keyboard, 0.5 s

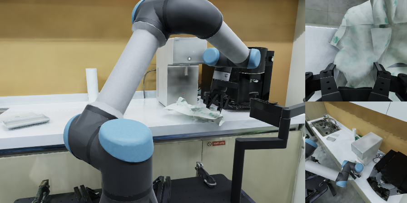R 296 291 1094, -18 98 -5, -94 -19 -30, 51. Camera 326, 0 22 98, 100 0 0

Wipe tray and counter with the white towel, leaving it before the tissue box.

> d1 x39
